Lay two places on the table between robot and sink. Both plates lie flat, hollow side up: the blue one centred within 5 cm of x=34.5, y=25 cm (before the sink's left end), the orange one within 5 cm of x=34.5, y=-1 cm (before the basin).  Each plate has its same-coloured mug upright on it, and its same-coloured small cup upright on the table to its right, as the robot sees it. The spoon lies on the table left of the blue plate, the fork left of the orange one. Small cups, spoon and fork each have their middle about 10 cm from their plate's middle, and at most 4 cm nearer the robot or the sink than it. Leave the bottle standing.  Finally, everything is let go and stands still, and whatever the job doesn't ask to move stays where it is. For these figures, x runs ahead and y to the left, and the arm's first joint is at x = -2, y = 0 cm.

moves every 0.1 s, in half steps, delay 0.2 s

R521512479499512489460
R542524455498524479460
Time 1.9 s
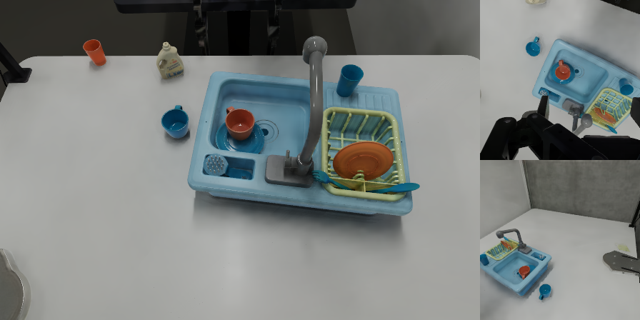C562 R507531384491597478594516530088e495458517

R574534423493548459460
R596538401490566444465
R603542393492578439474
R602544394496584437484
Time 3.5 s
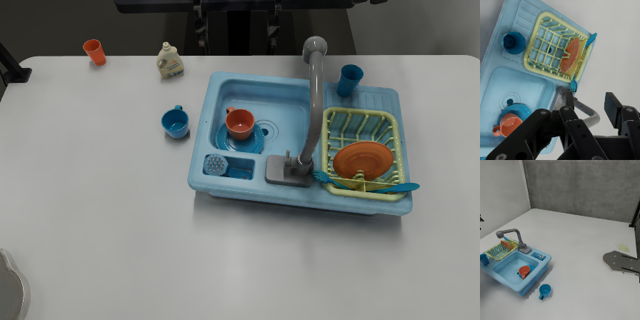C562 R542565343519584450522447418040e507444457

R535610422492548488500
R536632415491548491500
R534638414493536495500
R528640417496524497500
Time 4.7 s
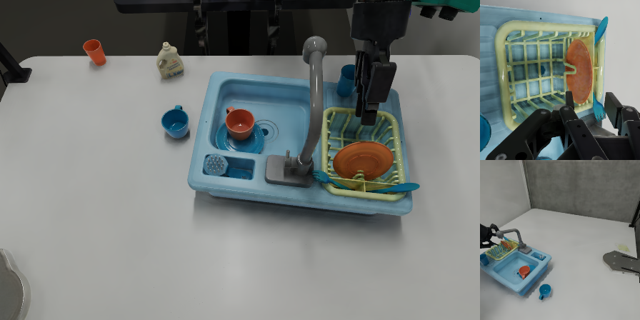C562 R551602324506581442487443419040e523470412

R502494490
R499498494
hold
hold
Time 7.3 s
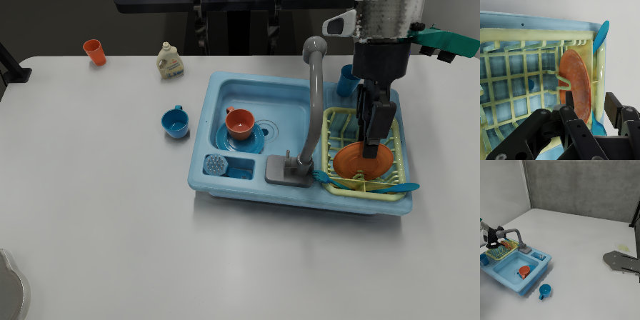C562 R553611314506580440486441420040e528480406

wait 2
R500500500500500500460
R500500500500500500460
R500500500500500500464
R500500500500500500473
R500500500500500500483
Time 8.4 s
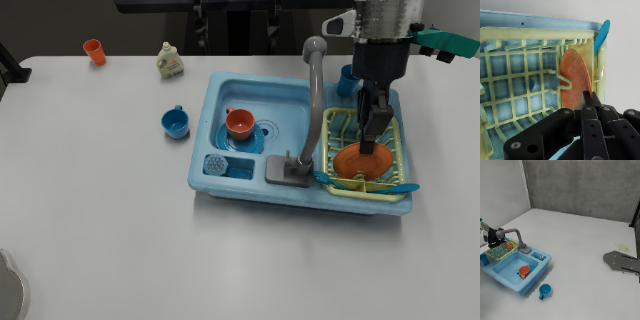C562 R553611314506580440486441420003e528480406

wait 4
R500496500
R500494500
R500488500
R500482500
R499476503
R499468503
R497470504
R498474505
R497480508
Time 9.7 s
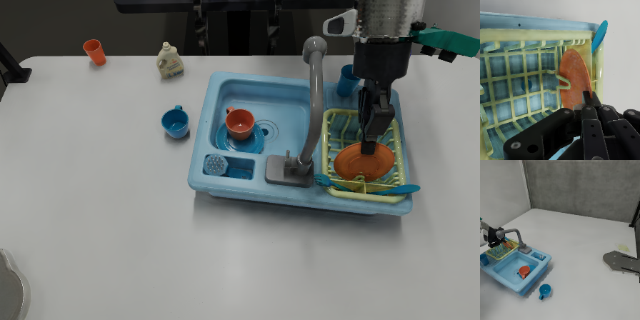C562 R553610314506580440486441420003e528479406

R495482509
R495484509
R495486509
R495488509
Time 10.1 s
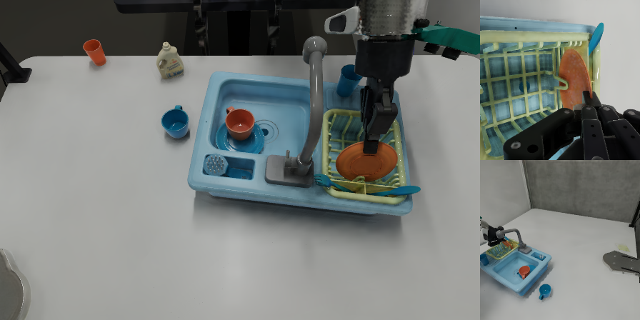C562 R553609313506580440485441420003e528478407

R495494509
R496500506
R498502505
R499504503
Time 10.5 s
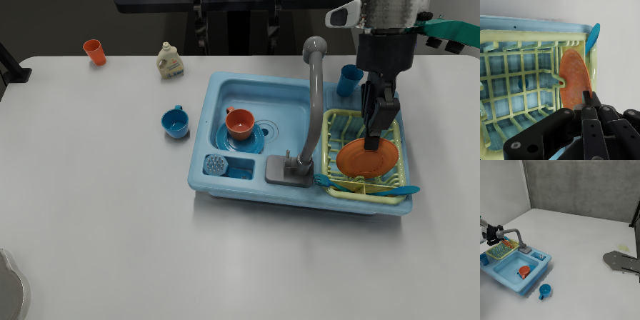C562 R553607314506580440486441420003e528477409

R500504500
R500504500
R500504500
R500504500
R500504500
R500504500
R500504500
R500504500
R500478500
R500452500
R500422500
R503396501
R495386527
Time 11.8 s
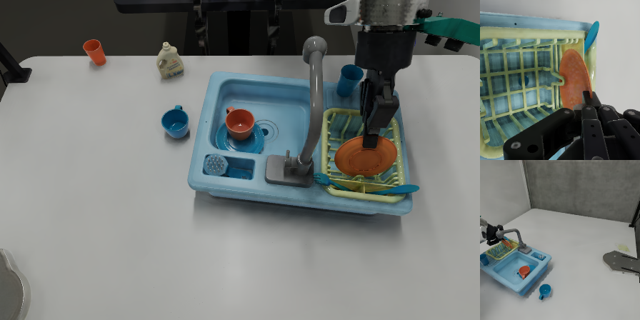C562 R552605314505580441487442420003e528475410

R486386554
R468396598
R449402632
R440410659
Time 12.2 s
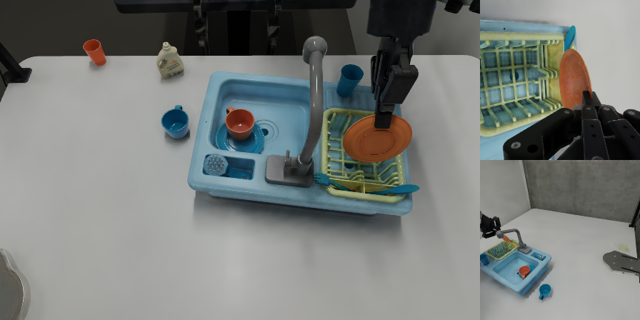C562 R552592317505580440486441420003e528465420

R436414672
R435426679513498489497
R432438683526494480497
R431456681541502466497
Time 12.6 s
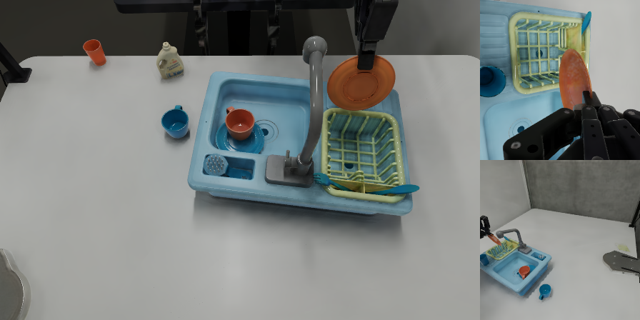C562 R544583338505582442487443419003e519453436

R429468678548512456497
R431496668556504468497
R436520659562492481497
R436546628567470505497
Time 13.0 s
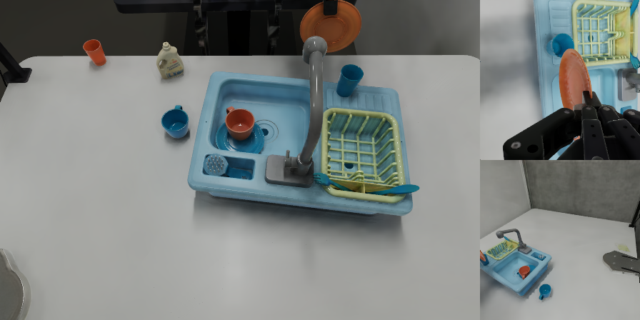C562 R534581364517591463480466408003e506444458

R434564597570456524497
R442574560566444534497
R454582529564436540497
R464590500562430541497
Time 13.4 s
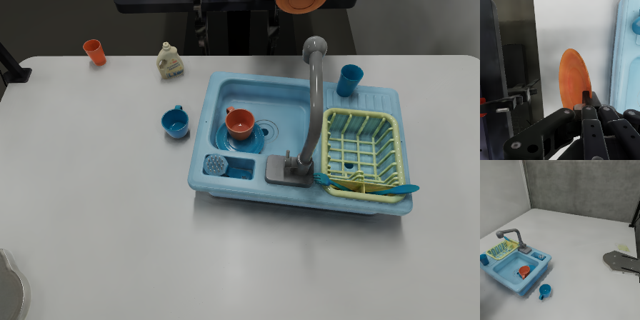C562 R525588388520598501497502400003e500443468

R470598484561426541497
R474602470554420542497
R475604463550416542497
R480606459543412541497
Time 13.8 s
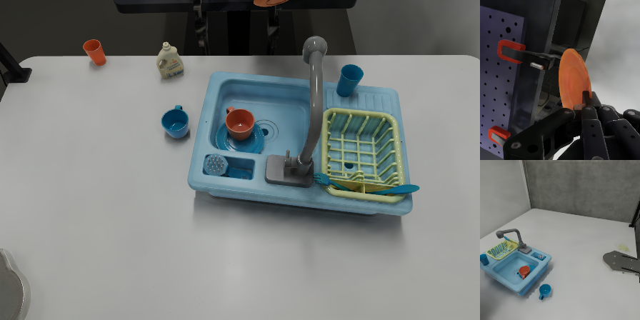C562 R518598396493594534530535411003e504446449

R484604454538410541497
R484606450532406542497
R484606445527402540497
R483616439521402539497
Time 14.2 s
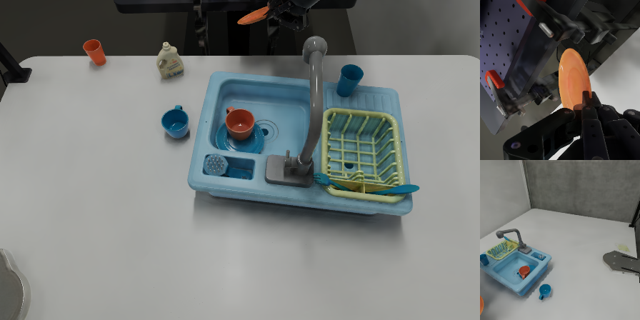C562 R513611395456579543554561442003e513457425

R481624434515402535497
R482620433510416529497
R485612434505430520497
R494592443501454511497
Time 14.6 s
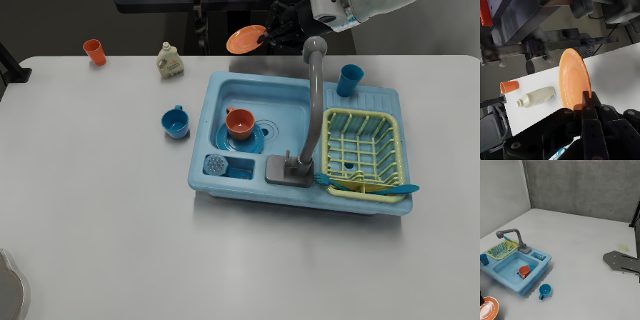C562 R510625391426563522560577480003e527472413

R502576450497470504497
R508560458496484500497
R514550464494490496497
R516540470493494495497
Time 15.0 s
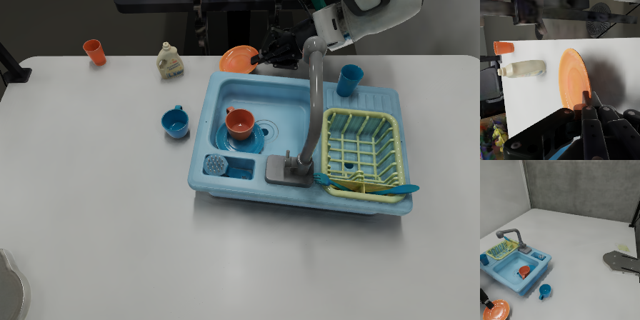C562 R506636388417556506556583498003e536483408

R515534472493496495497
R516528474493496495497
R515526477493496495497
R516524479493496495497
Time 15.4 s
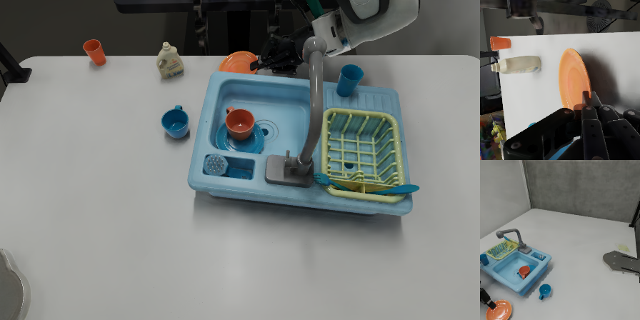C562 R506638386417555505555583499003e537486407

R514524479493496495497
R512522483494496496497
R507516488
R504510494
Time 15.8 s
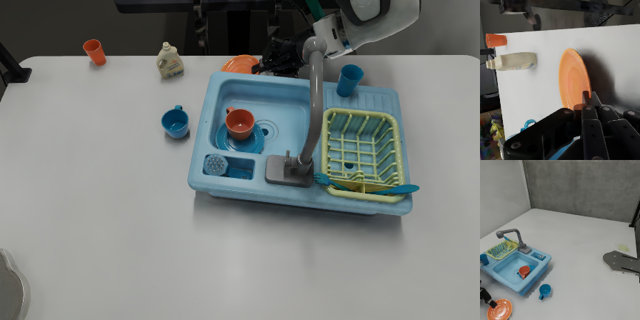C562 R507640385418557503557582498003e538487407

R501504497
hold
hold
hold
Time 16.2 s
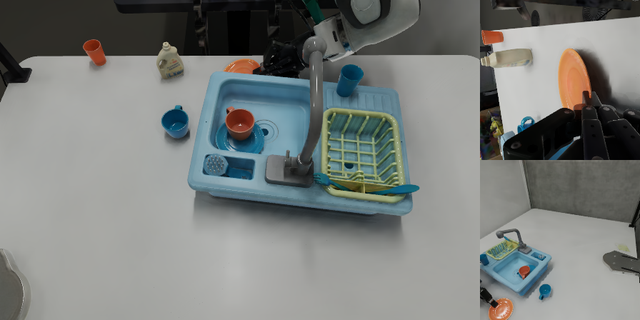C562 R508641384418557502557582497003e539489407

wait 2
R503502501501500497519
R503502501501500497519
R501500502502500499517
R496496502501500502508
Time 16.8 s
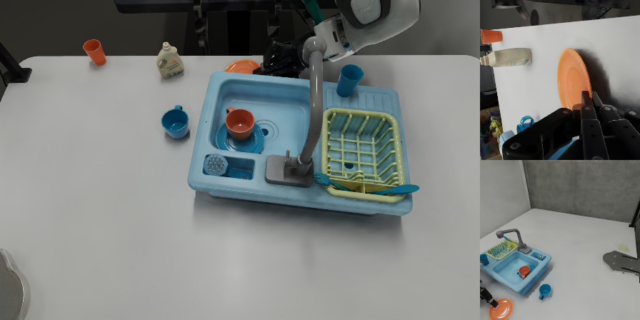C562 R508642383418558501557582497009e539489407

R516492501
R534488501
R555468507497506499500
R570446515493512499500
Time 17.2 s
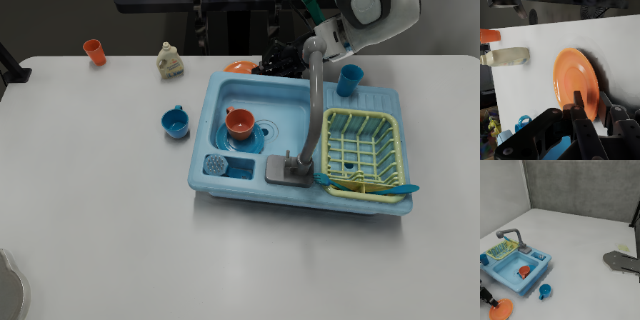C562 R509642383418558501558582497022e539488407

R575396525485528496500
R572348533477538494500
R563310524469548491500
R554288520465554488500
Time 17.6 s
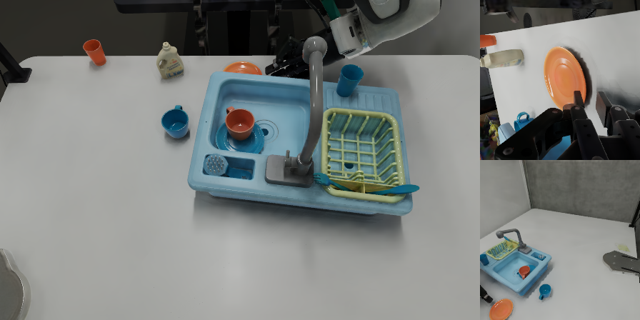C562 R518638383420560503560579489021e539485409

R544286498462560486500
R539294481459564485500
R533326446458566483500
R529356419458570483500
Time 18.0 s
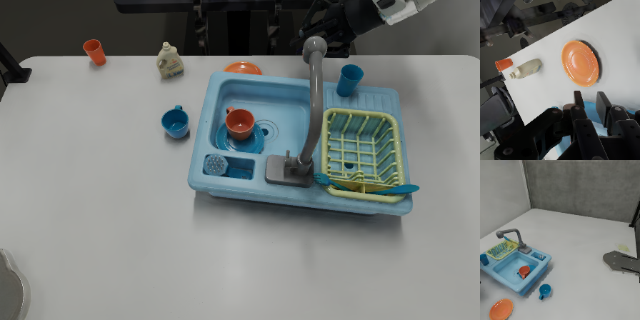C562 R529613379427567510559570459021e533468420

R525402387459572480500
R526438367459574480500
R524476354462574481500
R528504345462572481500
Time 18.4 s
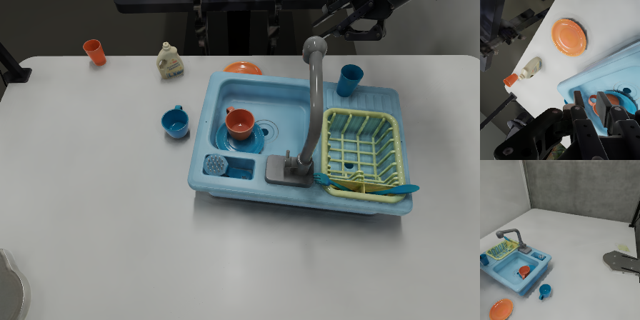C562 R534592363438578513546549426021e525459427

R533534341462570481500
R533554336463568480500
R531568337466562481500
R529576336468560480500
